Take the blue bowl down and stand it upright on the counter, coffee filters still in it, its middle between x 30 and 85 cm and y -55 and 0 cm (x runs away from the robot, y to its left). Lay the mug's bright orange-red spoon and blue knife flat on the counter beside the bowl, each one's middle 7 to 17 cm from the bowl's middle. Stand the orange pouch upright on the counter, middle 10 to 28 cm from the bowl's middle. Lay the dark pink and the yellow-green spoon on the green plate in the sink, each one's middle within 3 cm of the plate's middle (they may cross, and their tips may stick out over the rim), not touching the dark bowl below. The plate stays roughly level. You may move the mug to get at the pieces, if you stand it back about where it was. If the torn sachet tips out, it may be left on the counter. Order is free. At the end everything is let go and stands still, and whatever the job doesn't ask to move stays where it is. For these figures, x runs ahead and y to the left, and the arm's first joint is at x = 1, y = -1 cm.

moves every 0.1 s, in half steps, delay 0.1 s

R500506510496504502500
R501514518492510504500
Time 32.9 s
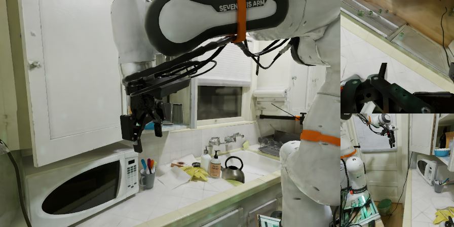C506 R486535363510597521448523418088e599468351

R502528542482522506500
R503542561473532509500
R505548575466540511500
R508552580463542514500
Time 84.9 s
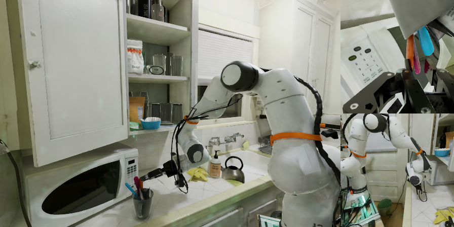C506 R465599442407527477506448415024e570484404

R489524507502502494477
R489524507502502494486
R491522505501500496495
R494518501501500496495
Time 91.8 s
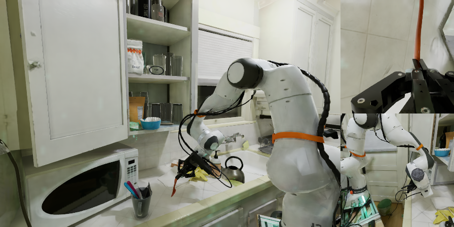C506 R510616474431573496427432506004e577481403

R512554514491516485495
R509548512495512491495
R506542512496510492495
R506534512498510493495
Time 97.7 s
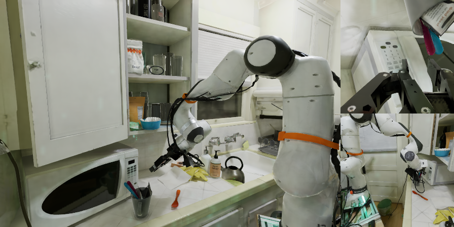C506 R476590447423564497478469408034e577472380

R457476464529470508500
R472480481522478504500
R477482487519482505500
R479484491518484504500
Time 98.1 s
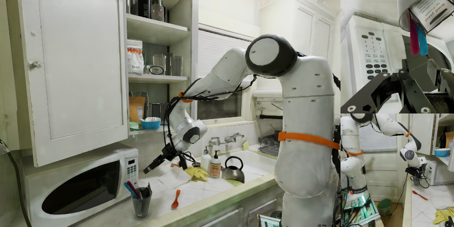C506 R470588441422562494492480402034e576472379

R480486490516486502500
R480486490516488502500
R480488490514488501500
R481488492514488501500
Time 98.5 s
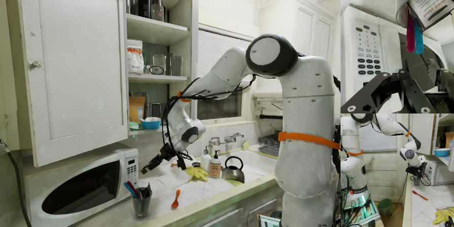C506 R468587438422562492499486401034e576472379

R482488494514488501500
R486490499513492500500
R490492503510494500500
R493492505507496501500
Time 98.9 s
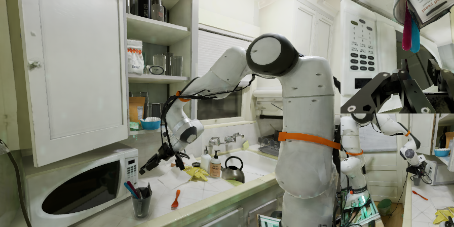C506 R466587436422562492503490401034e575472378

R495494506507498501500
R495494506
R495494506
R495494503
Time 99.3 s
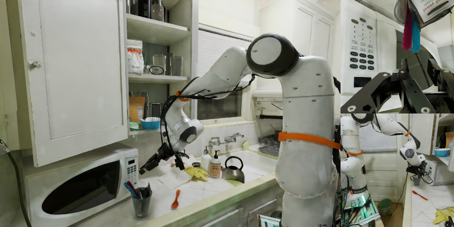C506 R465587437422562492504492400034e575472378

R496494502
R499498502
hold
hold
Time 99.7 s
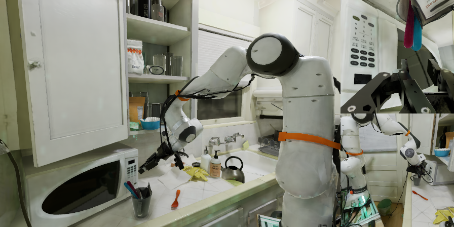C506 R465586437422562493504494400034e575472378

hold
R494514501497498500500
R488528503494496501500
R476548504493494502500
R468558505490494503500
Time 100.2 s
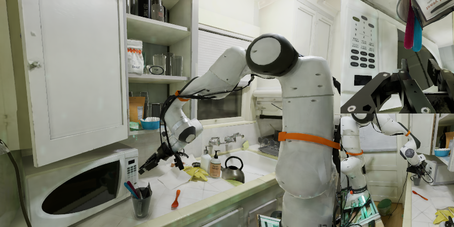C506 R465587437422562493504494400034e574472379

R462560506489494504500
R463554504491494505500
R463542502493494505500
R466530501493496505500
